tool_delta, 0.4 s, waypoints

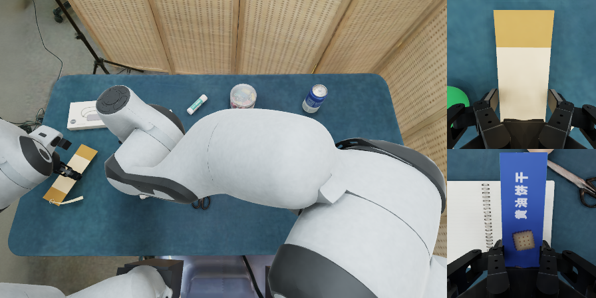R -204 716 254, 1 100 0, 39 -1 -92, 38. L -518 789 224, 0 100 -1, 91 0 -41, 66. Camera 839, 1 93 37, 100 -1 0

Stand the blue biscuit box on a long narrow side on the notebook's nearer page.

R495498521500499499462 L500500500500500500486
